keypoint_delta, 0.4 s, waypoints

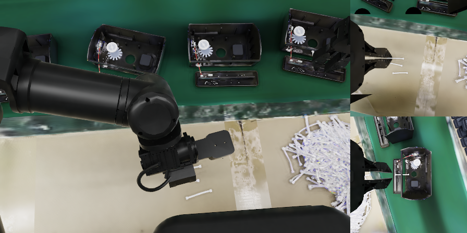R 394 712 329, 1 100 0, 97 -1 -22, 20. L 6 737 52, 0 100 -2, 25 -2 -97, 4. Camera 778, 0 97 25, 100 0 0

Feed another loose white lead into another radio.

R496486489494500502503500500 L500493501500501509502500500
